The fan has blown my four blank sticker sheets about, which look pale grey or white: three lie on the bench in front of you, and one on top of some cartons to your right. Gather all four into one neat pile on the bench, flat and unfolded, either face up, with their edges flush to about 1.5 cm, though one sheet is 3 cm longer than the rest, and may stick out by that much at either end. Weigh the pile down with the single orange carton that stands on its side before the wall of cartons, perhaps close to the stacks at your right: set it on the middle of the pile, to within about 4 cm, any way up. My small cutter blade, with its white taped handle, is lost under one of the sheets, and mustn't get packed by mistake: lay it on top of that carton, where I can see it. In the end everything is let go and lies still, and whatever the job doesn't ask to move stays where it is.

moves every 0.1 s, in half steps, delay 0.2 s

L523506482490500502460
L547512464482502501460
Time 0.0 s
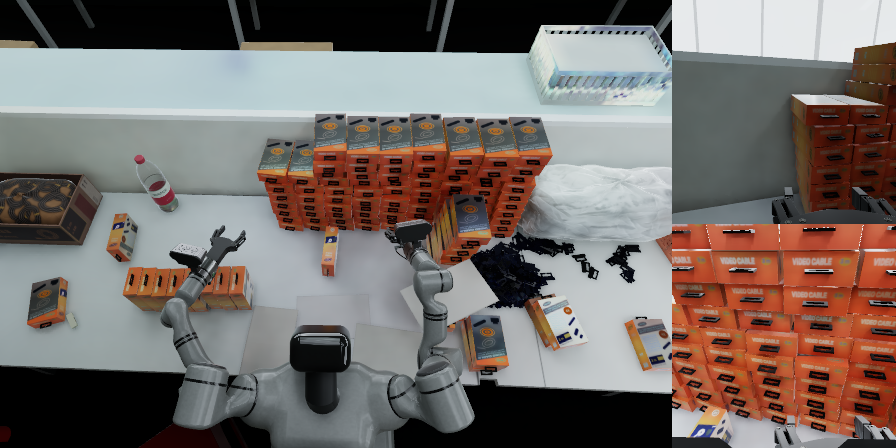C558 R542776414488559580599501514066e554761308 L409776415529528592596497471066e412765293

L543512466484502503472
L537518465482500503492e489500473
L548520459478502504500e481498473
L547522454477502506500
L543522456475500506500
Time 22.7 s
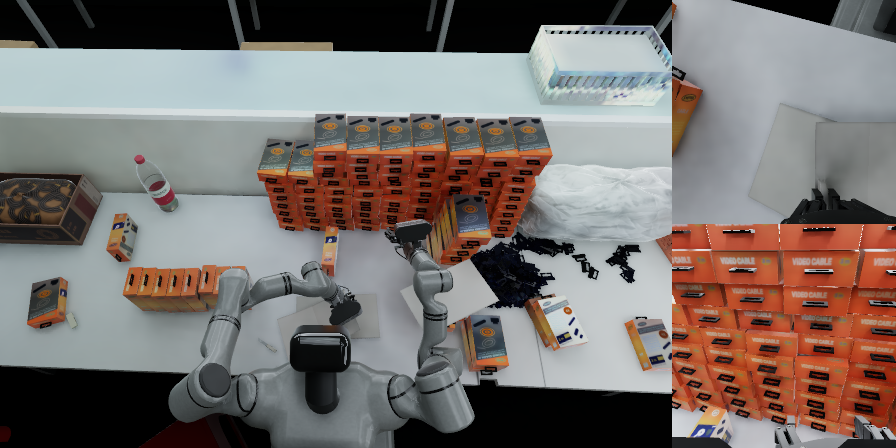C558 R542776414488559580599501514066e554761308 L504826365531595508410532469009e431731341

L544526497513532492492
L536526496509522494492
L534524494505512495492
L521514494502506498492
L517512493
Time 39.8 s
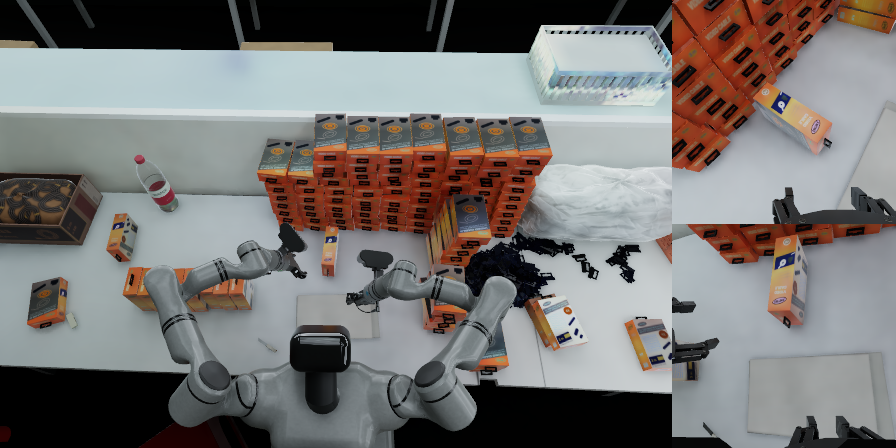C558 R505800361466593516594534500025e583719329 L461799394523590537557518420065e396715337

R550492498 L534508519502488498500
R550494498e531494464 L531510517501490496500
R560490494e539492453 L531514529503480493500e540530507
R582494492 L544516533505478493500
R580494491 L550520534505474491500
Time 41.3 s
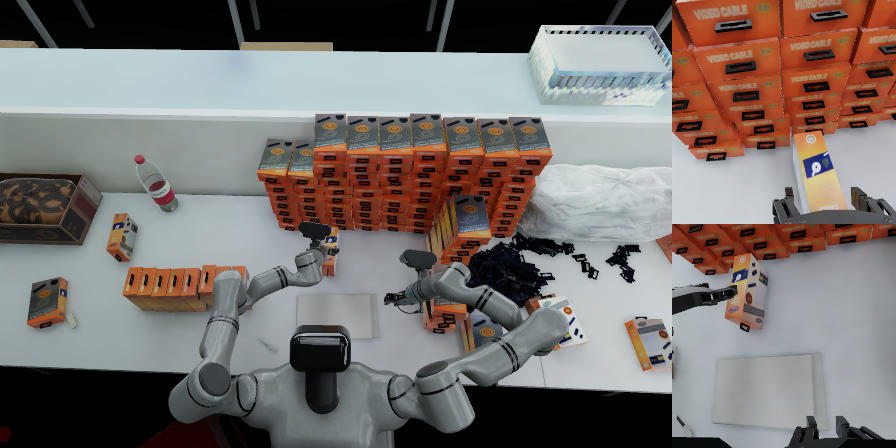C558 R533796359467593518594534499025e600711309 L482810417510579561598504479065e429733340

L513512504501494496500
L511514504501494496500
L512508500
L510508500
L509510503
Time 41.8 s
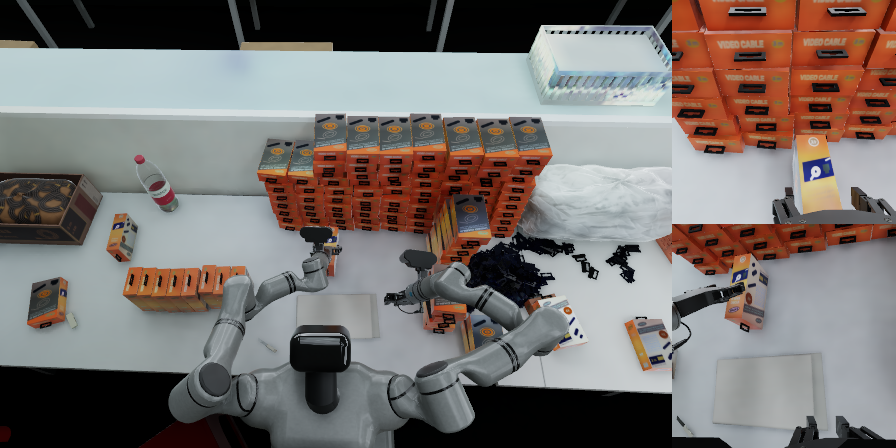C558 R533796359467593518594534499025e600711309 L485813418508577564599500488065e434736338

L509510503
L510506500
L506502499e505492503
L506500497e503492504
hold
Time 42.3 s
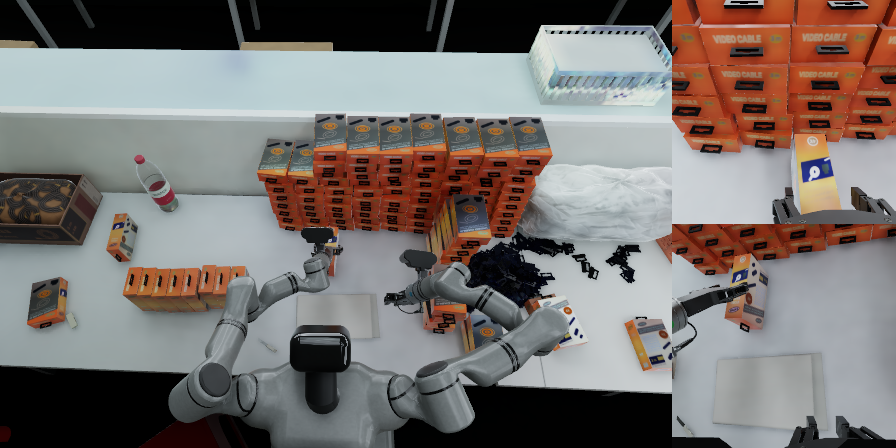C558 R533796359467593518594534499025e600711309 L485815419508577564599500488065e435736338

hold
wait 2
L499506506500498500500
L498512511
L501522504
L504526497
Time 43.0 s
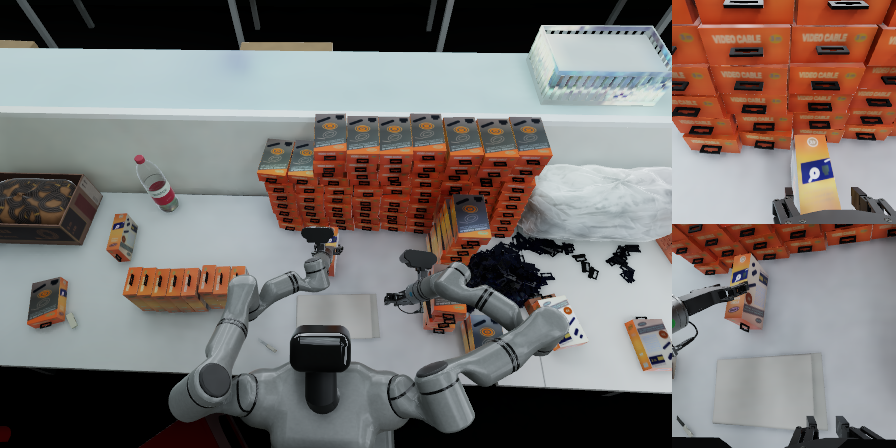C558 R533796359467593518594534499025e600711309 L485815420507576564599500489065e436735338

L503526495
L502524498
L502522498
L504512497
L504510497
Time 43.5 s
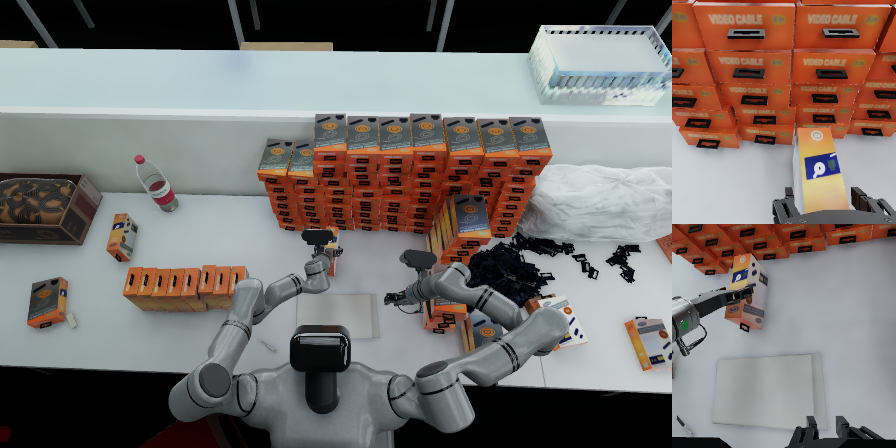C558 R533796359467593518594534499025e600711309 L485821421507577564599499489065e439737336

L502514498e512494502
L500518498e514494500
L504512499
L502506500
L503504495
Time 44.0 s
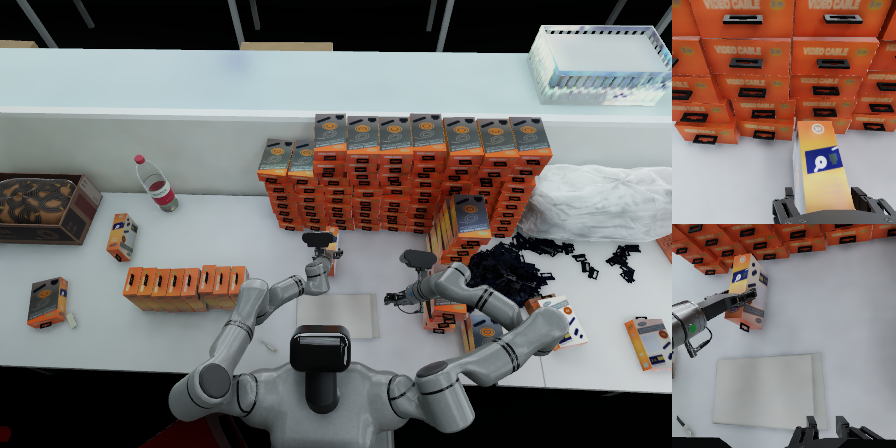C558 R533796359467593518594534499025e600711309 L485824421507577564599500489065e441737336

hold
hold
hold
L498502500500498500469
L498502500500498500469
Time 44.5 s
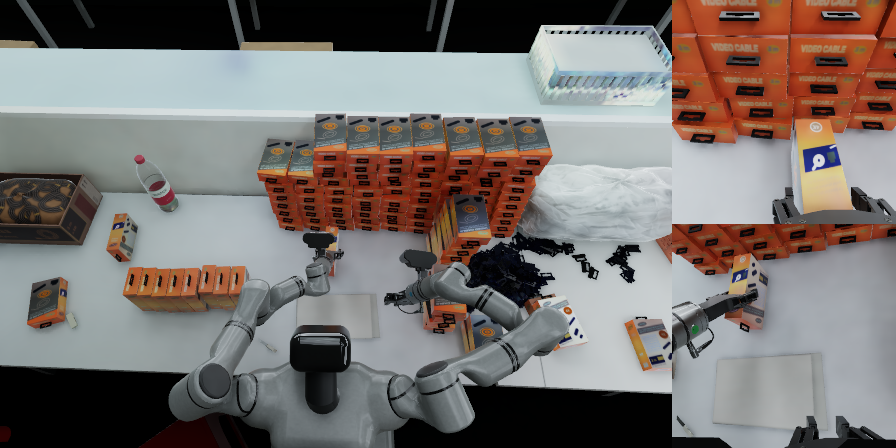C558 R533796359467593518594534499025e600711309 L486824420508577564599499488065e442737336

L500502500500500500479
L502500500500500500489
L502500500500500500489
L502500500500500500489
L500476474498508500490
L497450448496516501490
L481452446496518503490
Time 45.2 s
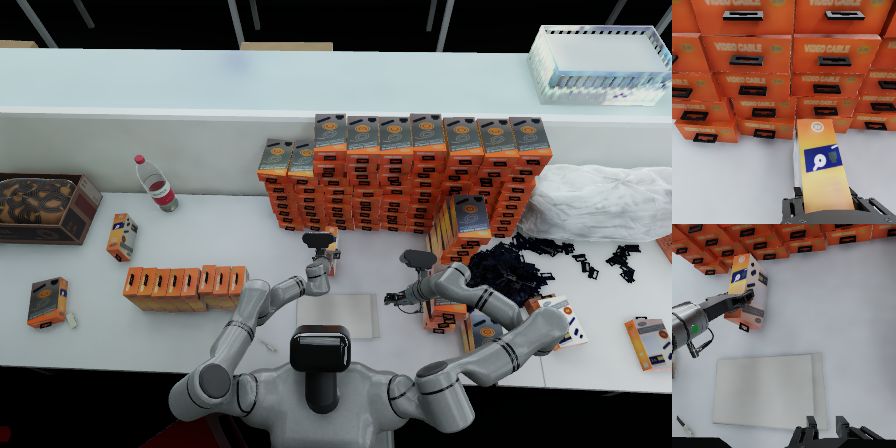C558 R533796359467593518594534499025e600711309 L486824419508577563599499488047e440737336

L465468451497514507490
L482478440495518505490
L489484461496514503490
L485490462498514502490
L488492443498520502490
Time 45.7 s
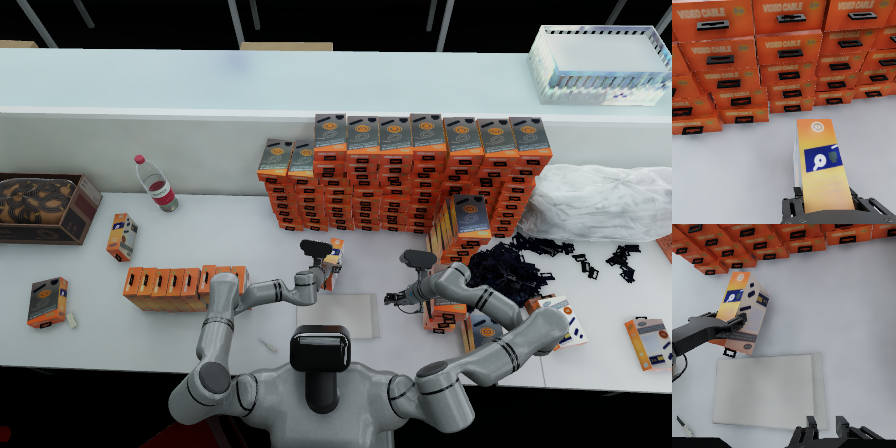C558 R533796359467593518594534499025e600711309 L487816403518580557596500471047e422734339

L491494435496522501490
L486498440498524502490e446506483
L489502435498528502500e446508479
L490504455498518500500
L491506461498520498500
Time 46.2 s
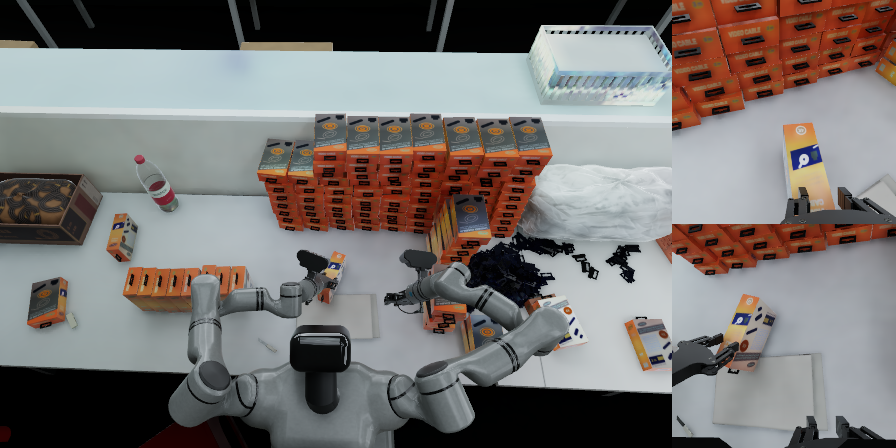C558 R533796359467593518594534499025e600711309 L486814387528581551587500451036e411733337

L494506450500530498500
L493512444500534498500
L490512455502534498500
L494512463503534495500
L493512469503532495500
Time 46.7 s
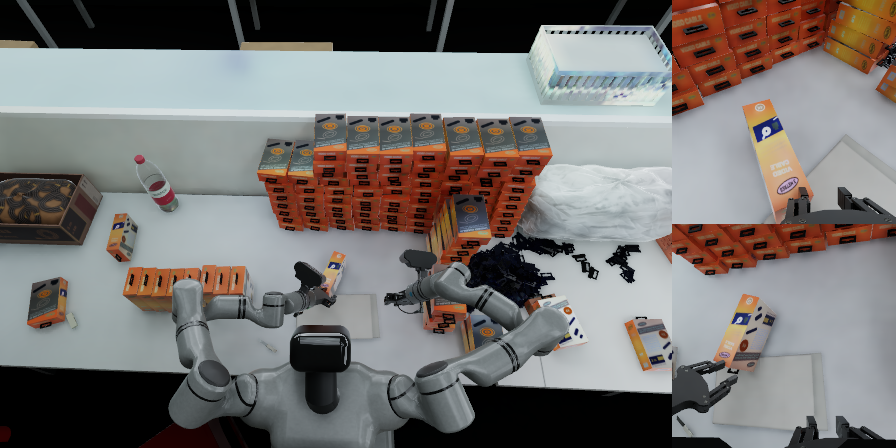C558 R533796359467593518594534499025e600711309 L486816373542581541571499430036e401731334

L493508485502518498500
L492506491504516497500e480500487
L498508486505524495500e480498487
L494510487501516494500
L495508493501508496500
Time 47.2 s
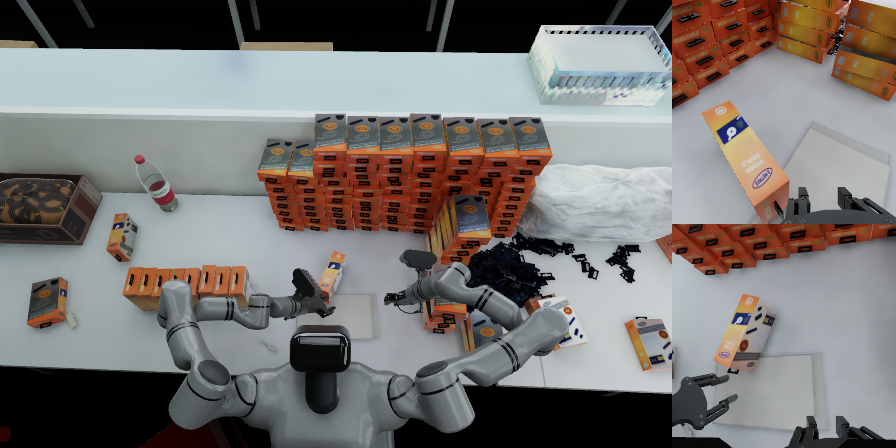C558 R533796359467593518594534499025e600711309 L486818366554578531551499414036e395728332

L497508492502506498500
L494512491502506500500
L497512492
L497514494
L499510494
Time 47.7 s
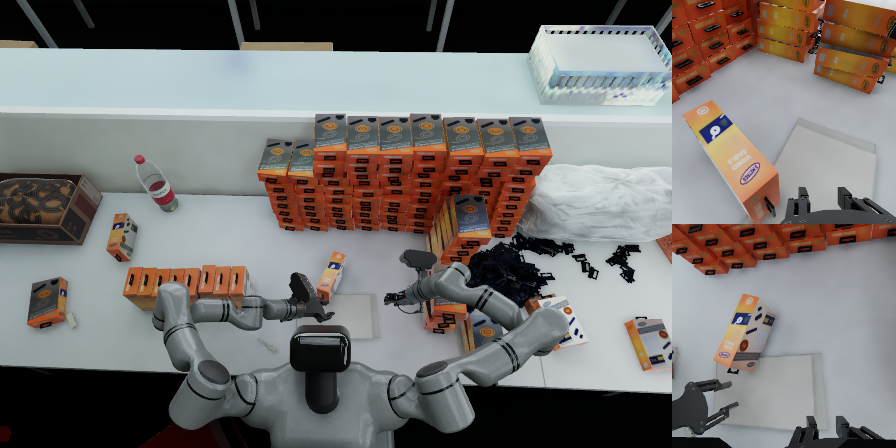C558 R533796359467593518594534499025e600711309 L486821363558577528544499410036e393728330

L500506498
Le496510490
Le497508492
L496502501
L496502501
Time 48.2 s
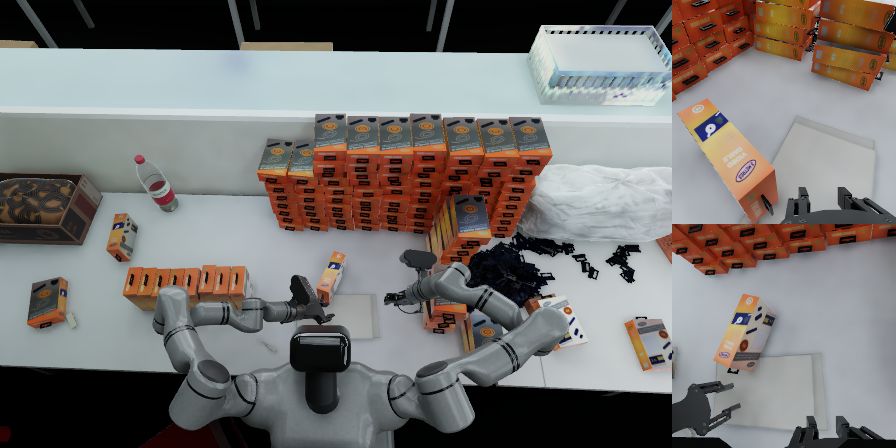C558 R533796359467593518594534499025e600711309 L486822363558576528543500410036e392730329

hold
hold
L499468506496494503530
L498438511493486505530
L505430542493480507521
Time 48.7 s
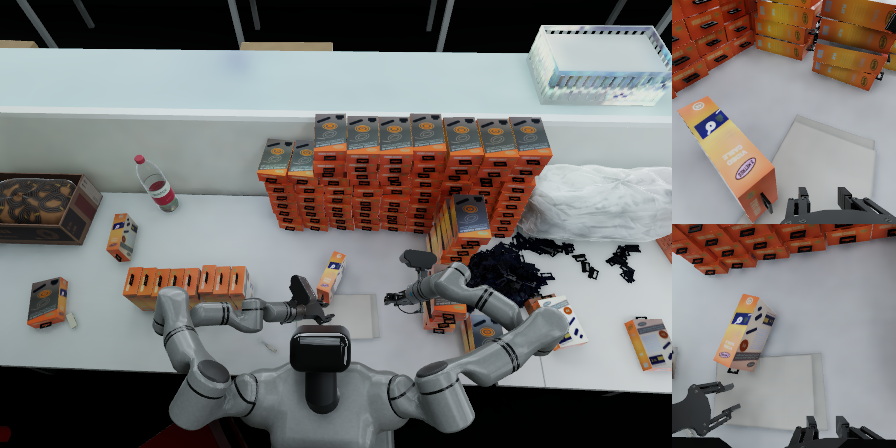C558 R533796359467593518594534499025e600711309 L485822362557577528545499411040e393729329

L500448563490476512505
L504464572489474510500e545472539
L508480572491474510500e547490529
L507500556489472510500
L512502549491474508500
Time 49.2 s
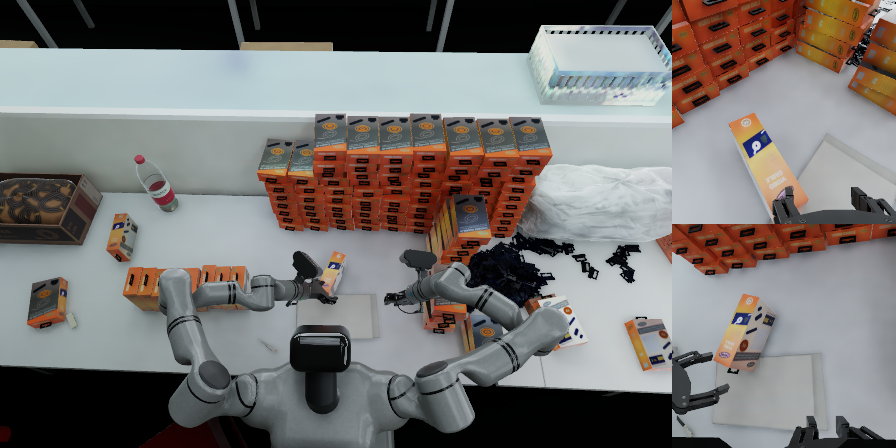C558 R533796359467593518594534499025e600711309 L485809376545583532563496422065e399720337

L511506543493474507500
L510508537493472507500
L513508530493474507500
L511510527495474507500
L508506511497486505500
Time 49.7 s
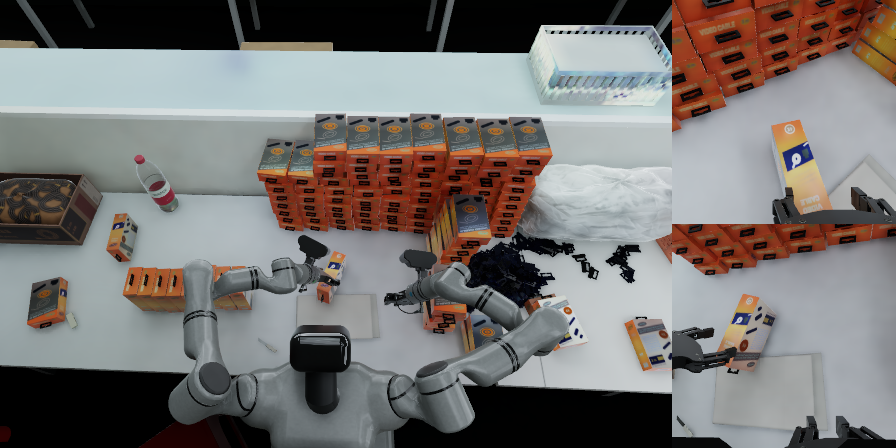C558 R533796359467593518594534499025e600711309 L486810390528589536583496444065e413720343

L510506509499486504500
L505508515499478504500
L508508509499486504500
L507506505498492502500
L505508507498492502500
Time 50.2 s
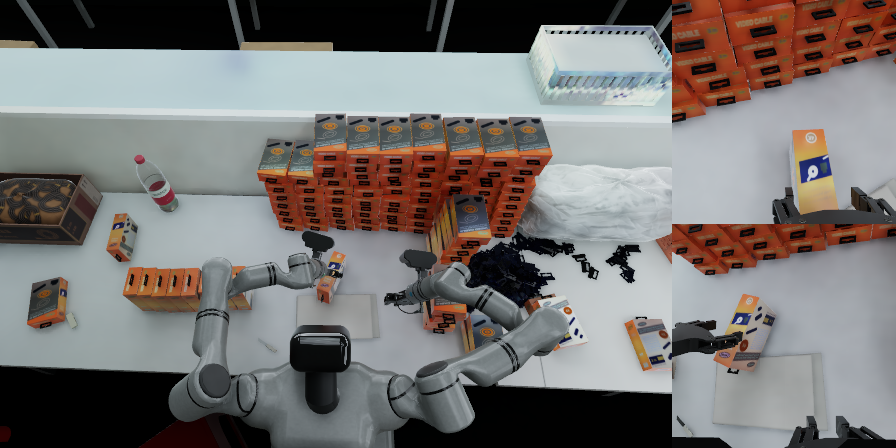C558 R533796359467593518594534499025e600711309 L486812395519590539591499458065e422721344

L505508507498492502500
L507508505
L505510505
L505508503
L506504499
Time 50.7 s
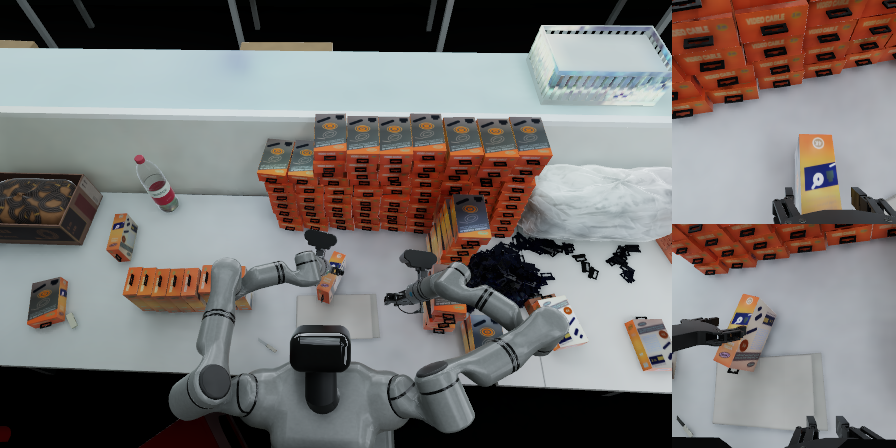C558 R533796359467593518594534499025e600711309 L487814397515591540593500464065e427722344

L506502497
L506500497
L506500497
L504500497
hold
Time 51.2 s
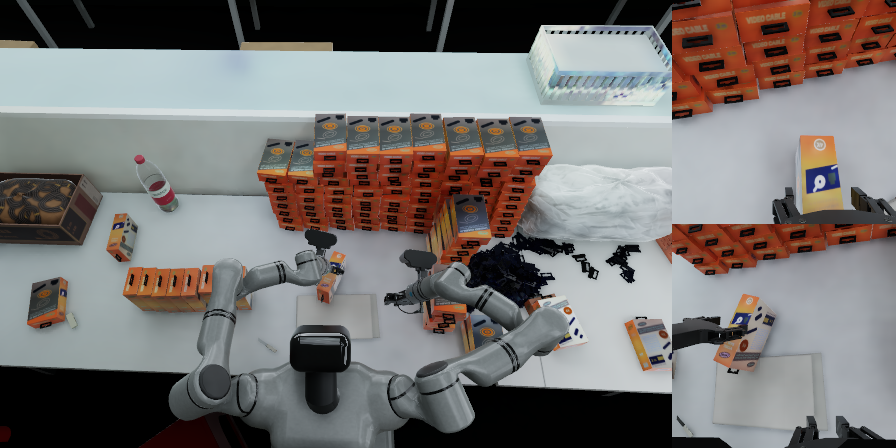C558 R533796359467593518594534499025e600711309 L487814398515591539593500464065e427722344

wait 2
L502512498
L502522498
L500530498
L500528500
L500518498
L500516498
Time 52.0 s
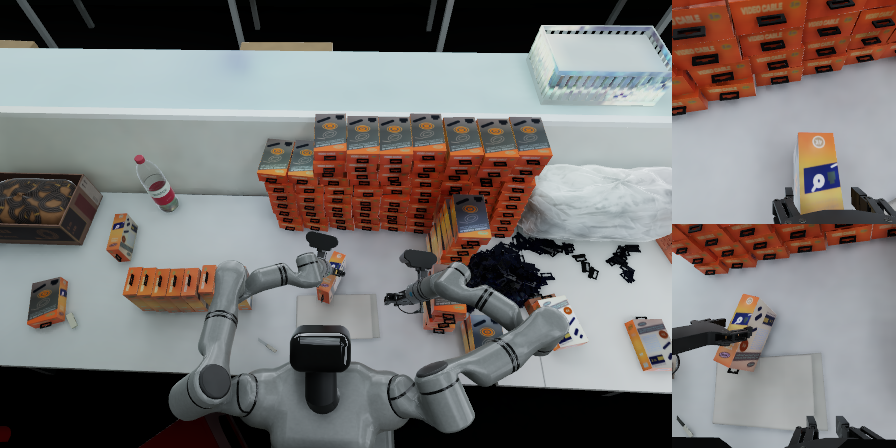C558 R533796359467593518594534499025e600711309 L488818398516591539593500464065e429725343

L498518500
L498520498
L500518498
L500516498500502500500
L500516498
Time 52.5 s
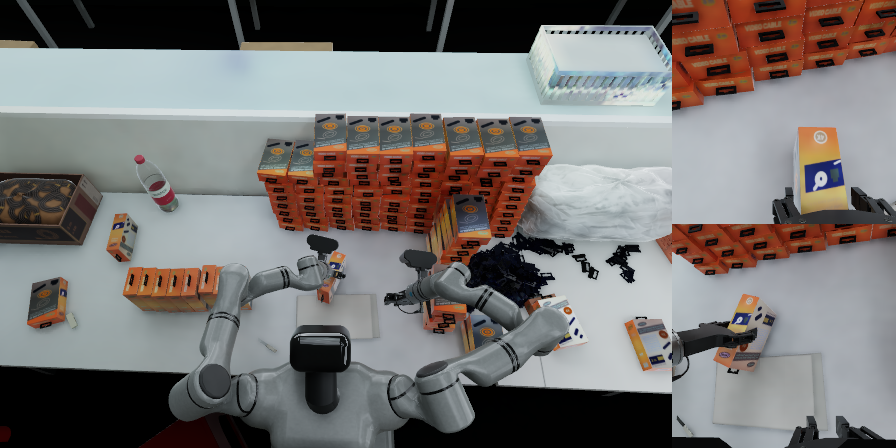C558 R533796359467593518594534499025e600711309 L488822397516591539593500464065e430727342

L498514500
L498508500
L498504500
L496502501
L496502499
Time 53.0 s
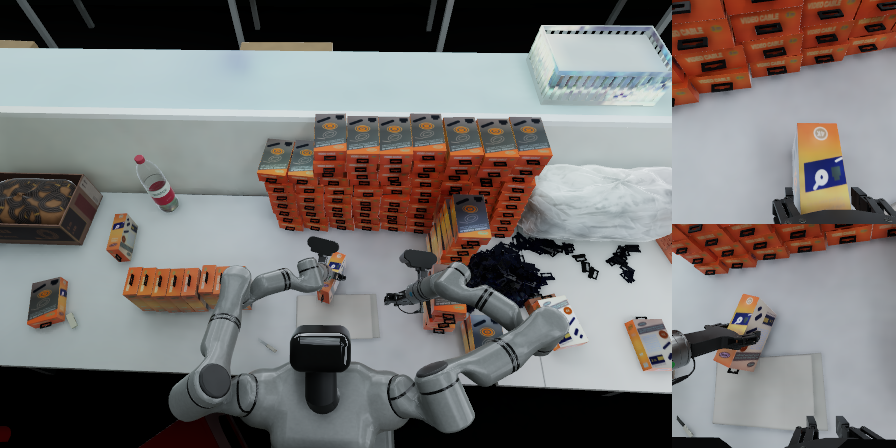C558 R533796359467593518594534499025e600711309 L488825397516591539593499463065e431729342

hold
hold
L498500502500500500466
L498502502500500500466
L498502502500500500477
L500500500500500500486
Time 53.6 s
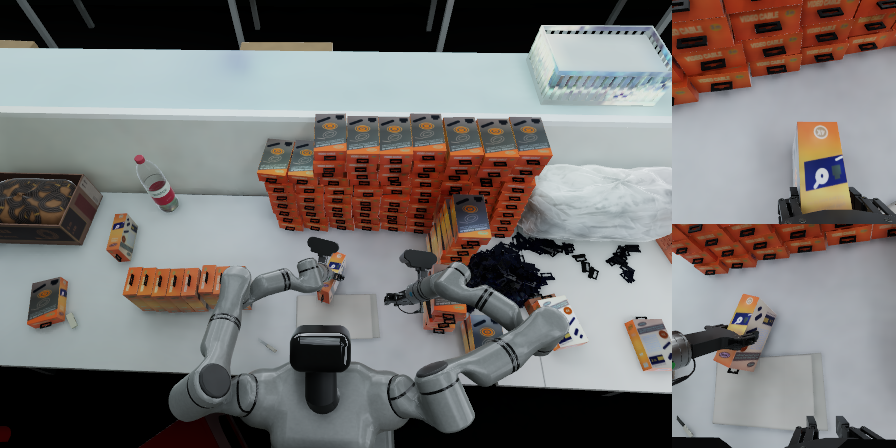C558 R533796359467593518594534499025e600711309 L488825397516591539593500463051e430729342

L500500500500500500486
L500500500500500500486
L498480490500506500490
L499462480498512500490
L497460472496524501490
L496470464496534503490
L498480454498536500490
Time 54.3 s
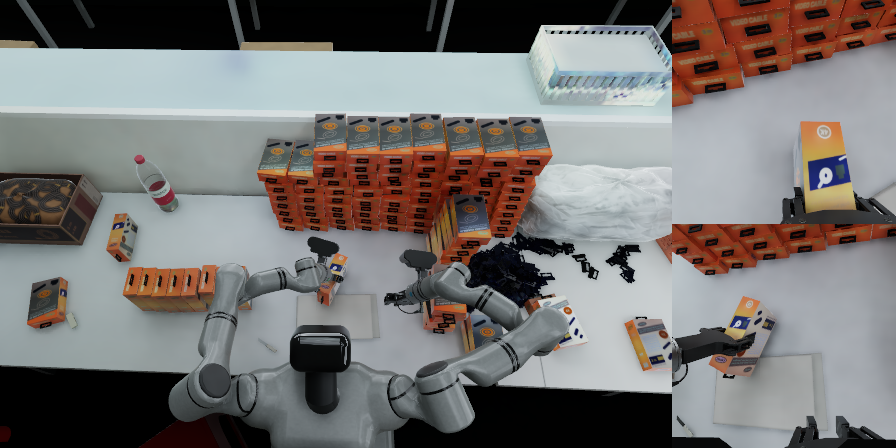C558 R533796359467593518594534499025e600711309 L489821393519591536590499456047e427726343

L498488454498536498490
L498494452498538498490
L498498452500536498490
L502502451501536496490e462508488
L501504455501536496490e465512488
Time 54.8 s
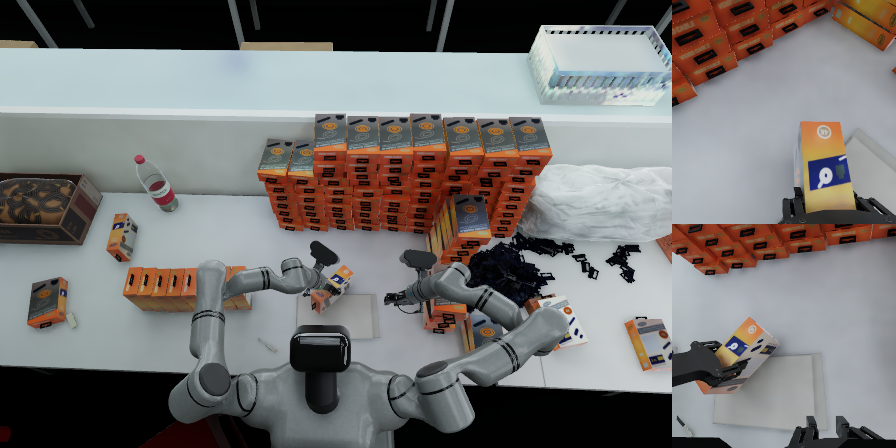C558 R533796359467593518594534499025e600711309 L489818381529592526569499428047e416723343

L501506459501536496490
L502508465501536494490
L501504480501520496490
L500506486501518496490
L503506483503528493490
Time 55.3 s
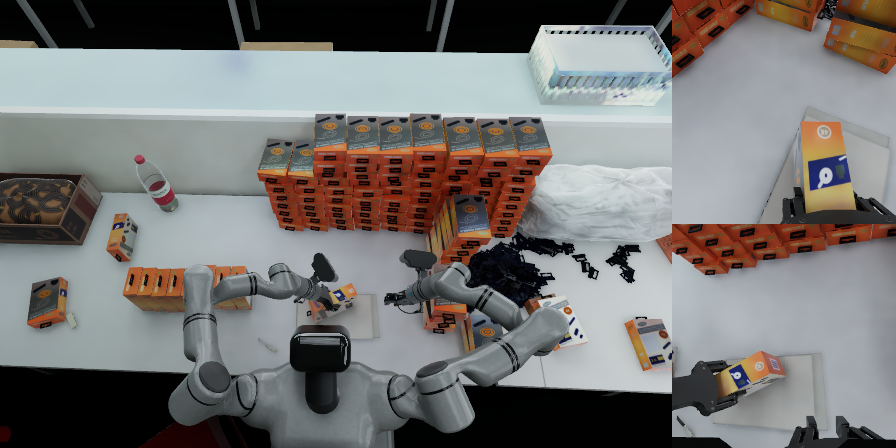C558 R533796359467593518594534499025e600711309 L489820370539591516542498409047e409724340

L502506486501518494490
L500506490501510496490
L502506489502510498490
L502508488502508498490
L503508491
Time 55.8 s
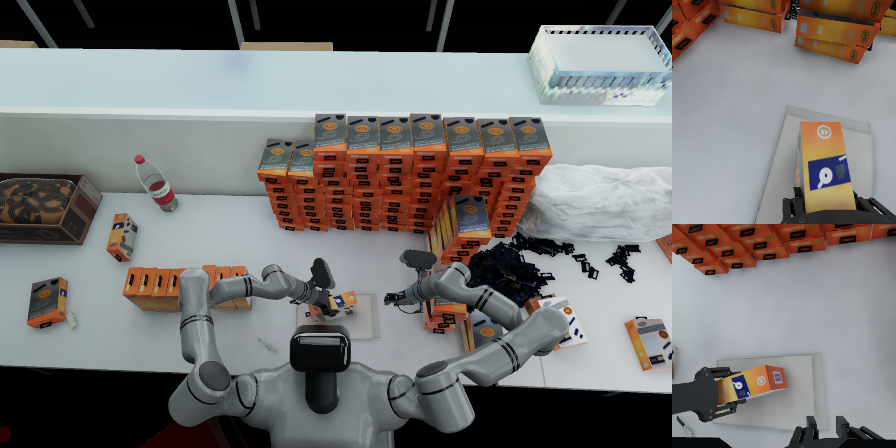C558 R533796359467593518594534499025e600711309 L489822366544589511525499403047e406726339

L505510491
L505508493
L505502495
L504500499
L504498499
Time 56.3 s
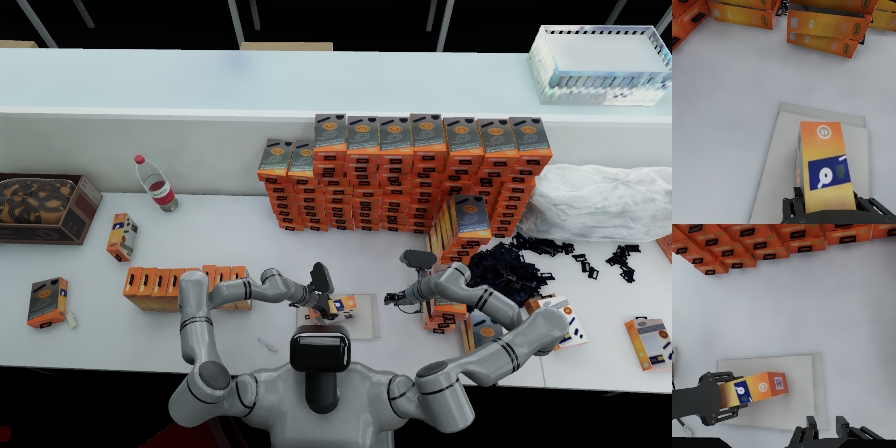C558 R533796359467593518594534499025e600711309 L489824364545589510523500403047e406727338

L504498499
L504498499
L504498499
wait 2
R514474498500502500500 L502498500500500500517
R526446496 L502498500500500500517
R526452498 L502500500500500500513
R542468495 L500492500
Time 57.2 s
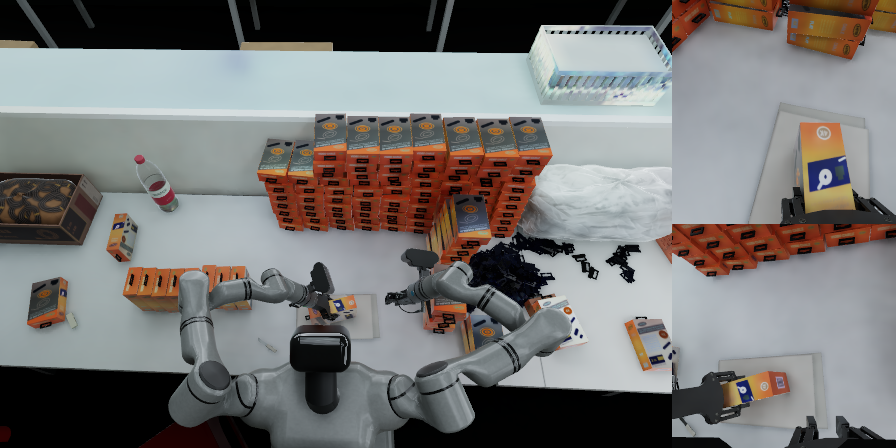C558 R534792359466592518594535499025e600709307 L489824364545589510523499403054e406727338

R559472490500502500500 L498484500
R574470492498506500500 L496480503
R549482492 L494488503
R549494492 L496476503
R561498490500502500500 L494462501
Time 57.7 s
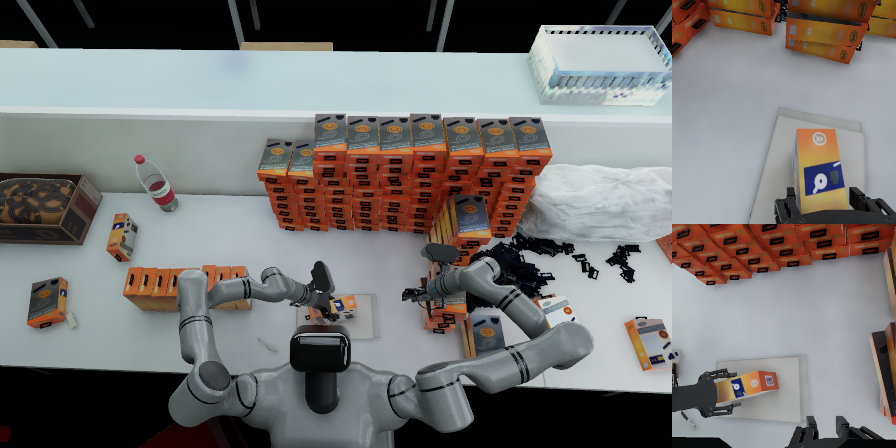C558 R546783358466592518594535498025e604700299 L490821364546588510523499403061e405725338

R577500489500506498500 L495452505
R551500491 L493470505
R547504492e504510477 L470476493503506506500
R556506493e504516475 L445476475504514511500
R545510490 L449482484504510510500
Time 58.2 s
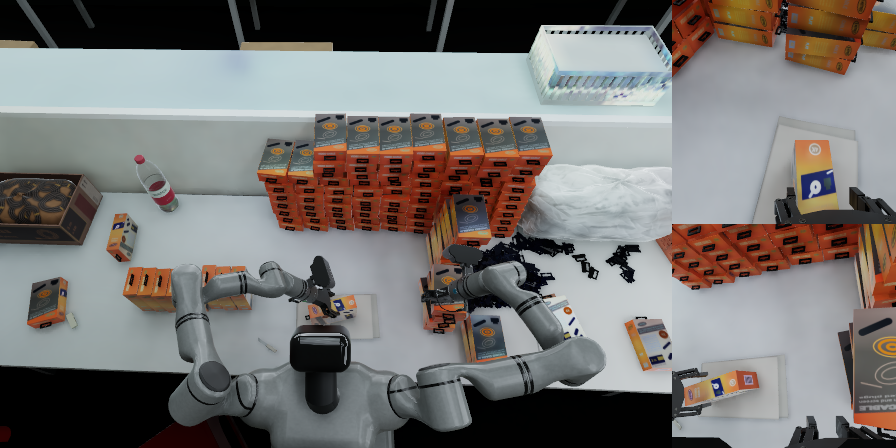C558 R560782356467593519594534497025e605698291 L490813364546588510522500402061e403720339

R517504493 L445498485504508510500
L435510474504512511500
L424514470504514513500e460496476
L447508485504508510500e470502481
L448514482501506508500
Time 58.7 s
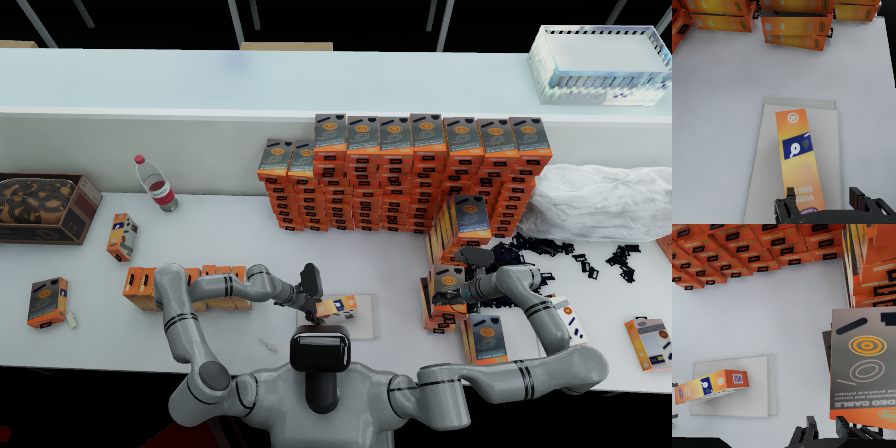C558 R567783355467593519594534497025e606700288 L477811357540591508510505401061e396715337

L441520475504512510500
L428528470502514514500
L452518482501508508500
L455520483501508508500
L445528477504514511500
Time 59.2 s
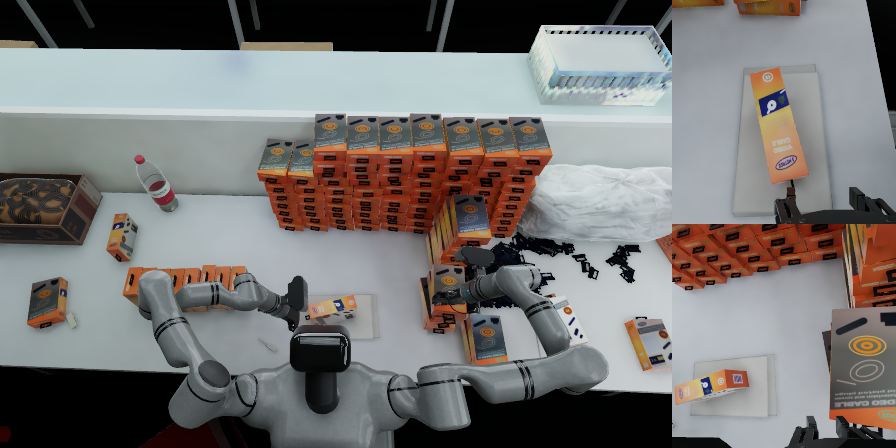C558 R567783355467593519594534496025e606700288 L463815351533594507499507400061e389714332

L441530473502514512500
L443532475502518512500
L441536475504520513500e485518480
L459526483502512512500e487520482
L464528482500514512500
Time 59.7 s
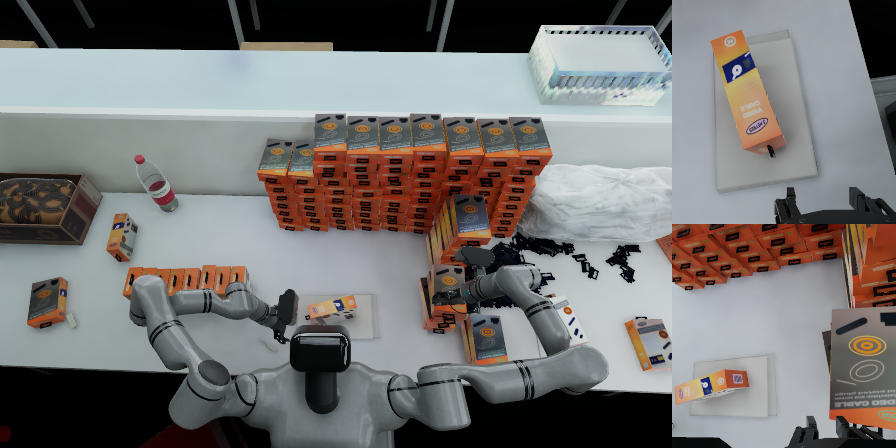C558 R567783355467593519594534496025e606700288 L451822345525597505484510402061e385714329

L464534482500522512500
L456540477501524516500
L465534484501524516500e508530497
L473532486499524516500e512536498
L477532486498522514500
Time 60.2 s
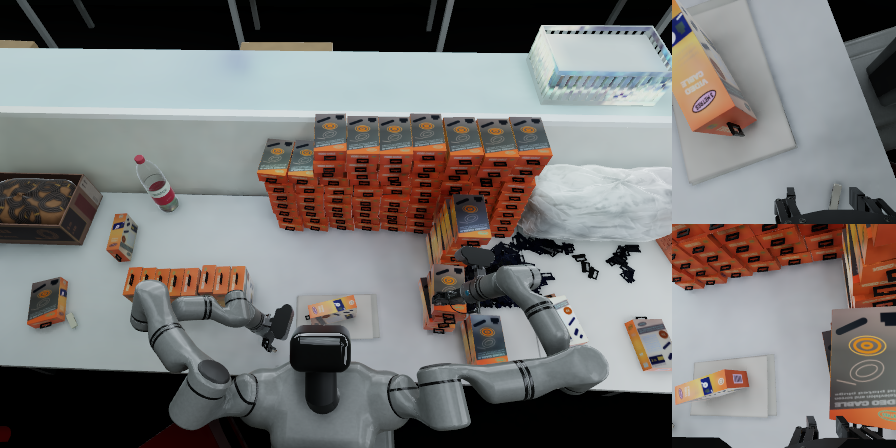C558 R567783355467593519594534496025e606700288 L441830341515599503466508406061e385718328

L486520490499514508500
L489516494500514510500
L487518496498518512500
L491516493498516511500e512530498
L493512497499510506500e502532486
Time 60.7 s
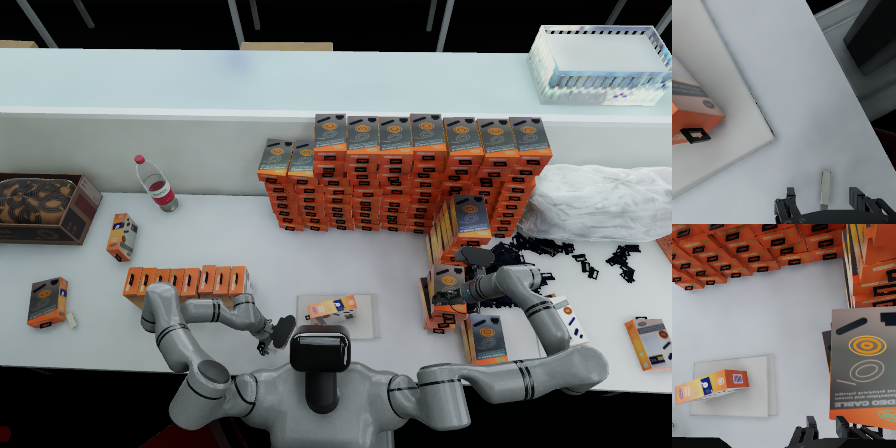C558 R567783355467593519594534496025e606700288 L437836339504600501450503413061e388724328

L492516491499504504500
L491516493499504504500
L491514497
L491514497
L495512497e495520483
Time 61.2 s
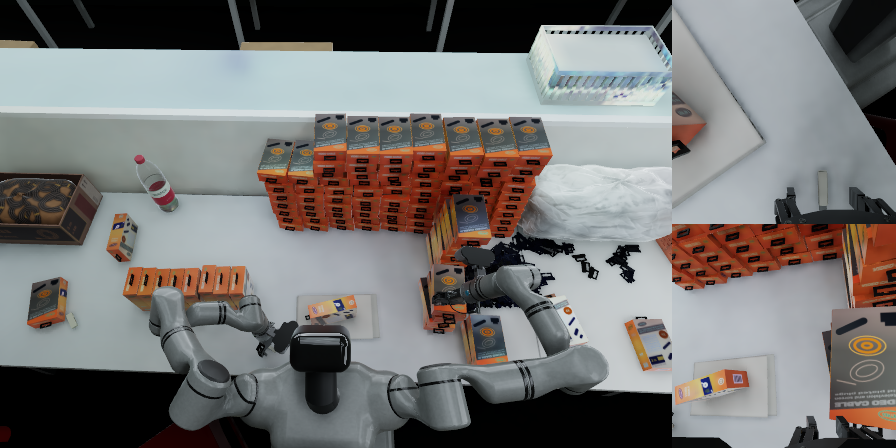C558 R567783355467593519594534496025e606700288 L436839338500600500443500418061e391730327

L497508496e495518485
L497504494
L493502497
L494500499
L496500499
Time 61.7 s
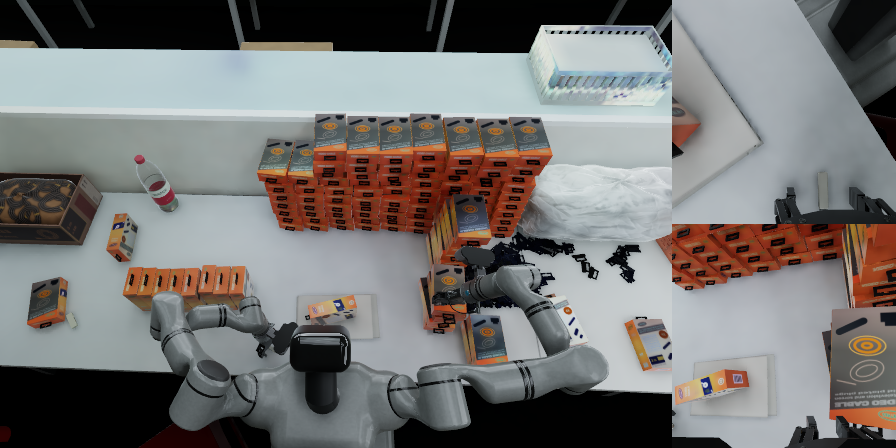C558 R567783355467593519594534496025e606700288 L435841338500600500443500418061e390732326

L496500499
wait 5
L498504500500498500460
L498506498500496500460
L499508496500496500470
L501508496500496498489
L502510498
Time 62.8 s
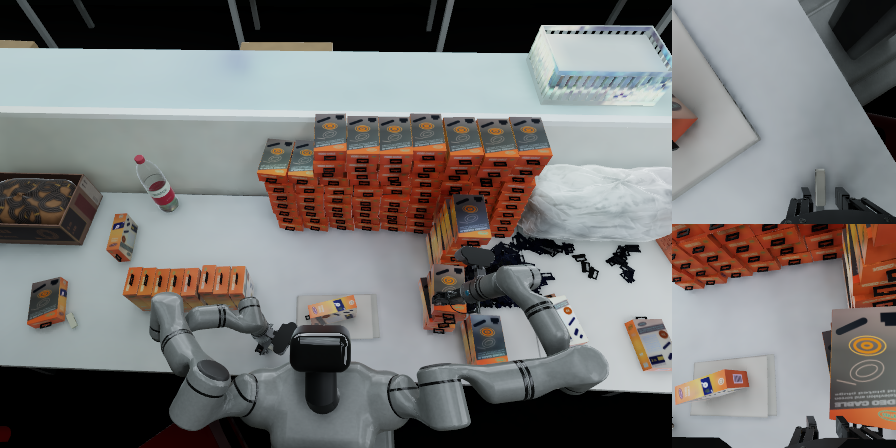C558 R567783355467593519594534496025e606700288 L434841338499600500445500417023e390732325

L502510500
L504508499e502516489
L504508497e502518489
L502510498
L502510498
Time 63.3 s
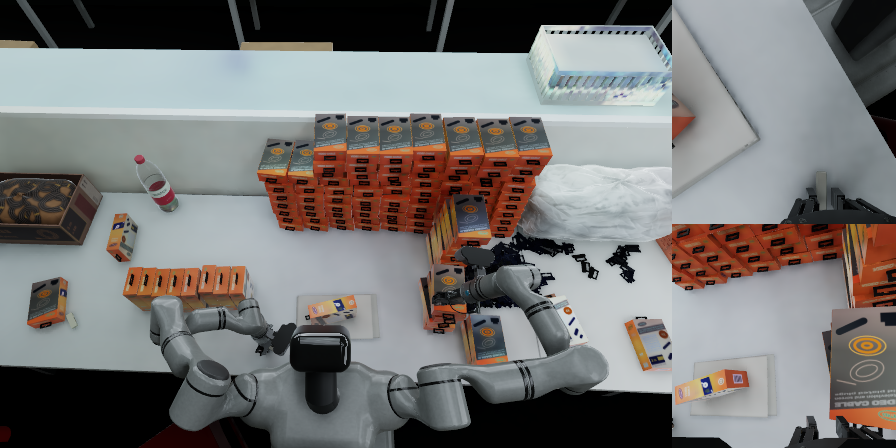C558 R567783355467593519594534496025e606700288 L434843337500600500446500416020e390734324

L500500500
L500500500
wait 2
L502502500500500500495
L502504500500500500495
L502504500500500500493
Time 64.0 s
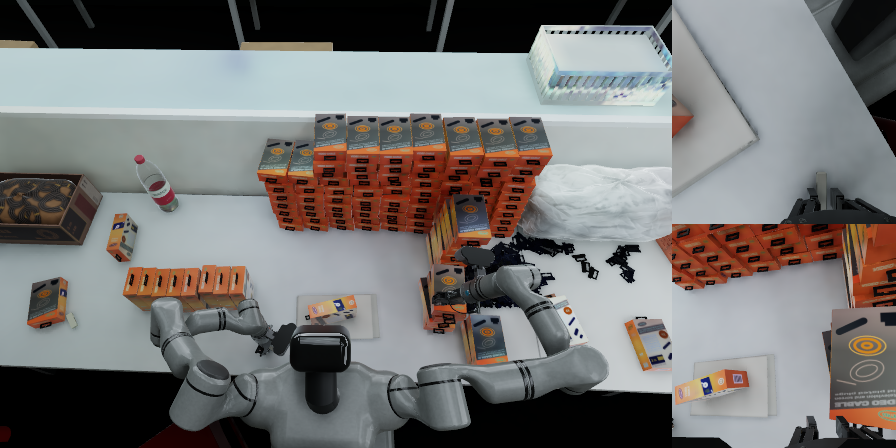C558 R567783355467593519594534496025e606700288 L434844337500600500446500416018e390735323

L500504498500500500494
L500504498500500500495
L500502498500500500495
L500502498500500500495
L500502498500500500495
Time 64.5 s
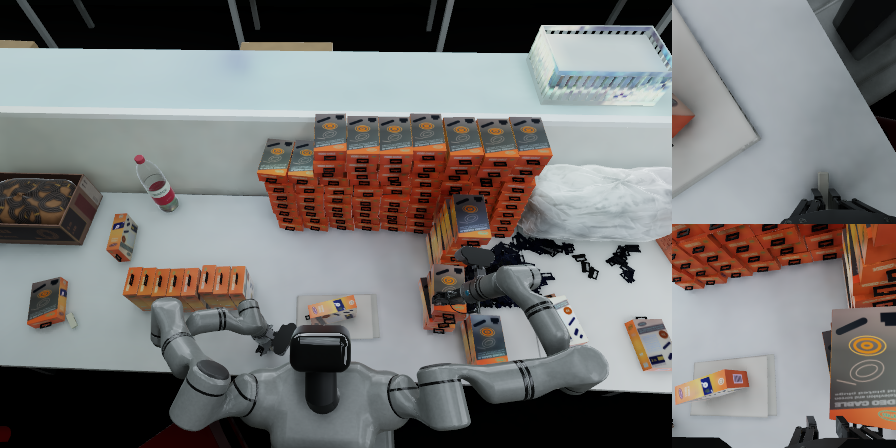C558 R567783355467593519594534496025e606700288 L434844338500600501446501416011e390735323

L500502498500500500506
hold
hold
hold
hold
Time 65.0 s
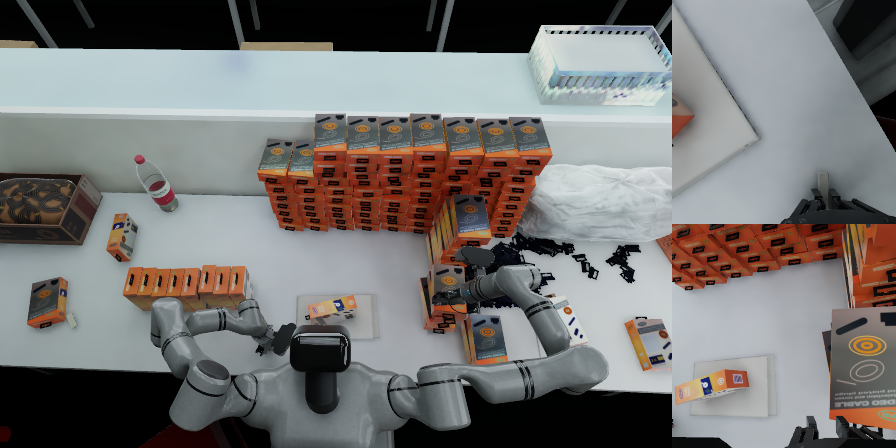C558 R567783355467593519594534496025e606700288 L434844338500600501446501416010e390735323

hold
L509468503500494500490
L515434508500486500491
L532410523502482500491
L539406526500480502491
L562412532500482500491
L573422536500482500491
